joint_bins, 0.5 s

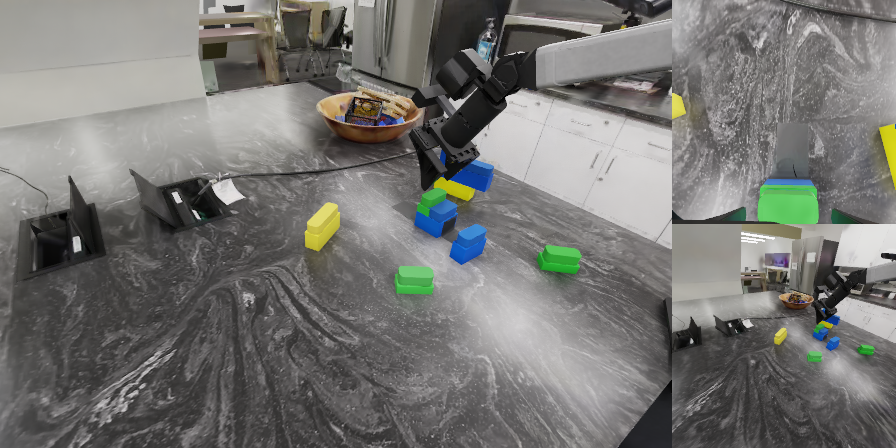R joints -11 112 93 -38 2 6, 457 -96 108, 52 -15 -84, -30 -95 -2, 74. Camera 288 568 460, 43 -69 -58, -84 -54 2

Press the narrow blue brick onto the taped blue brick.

141 104 94 112 138 153 253
